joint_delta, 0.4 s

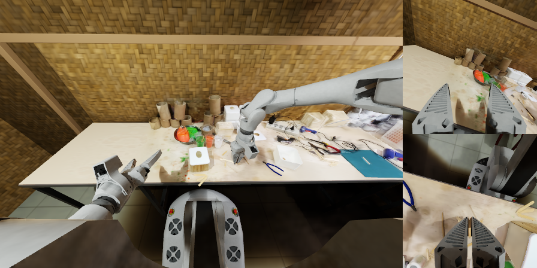R joints 28 -47 -123 -100 -32 46 48, 294 -191 64, 0 0 -100, -27 96 0, 9. L joints 141 -18 -10 -166 -17 32 -10, 211 265 221, 92 1 -39, 15 -94 32, 119. Base. Camera -107 22 637, 75 -1 -66, 0 -100 1

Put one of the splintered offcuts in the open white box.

R530436496519452583453500 B500500500
